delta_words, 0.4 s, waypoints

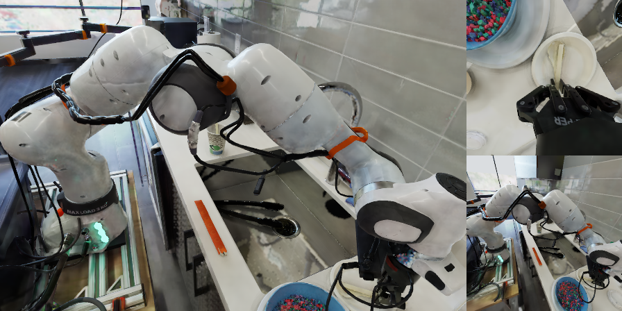R 374 611 332, -1 100 1, 31 -1 95, 18. Camera 806, 3 57 82, 100 -5 0

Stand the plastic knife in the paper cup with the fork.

R right 1 up 1 tipaway 0 close 17
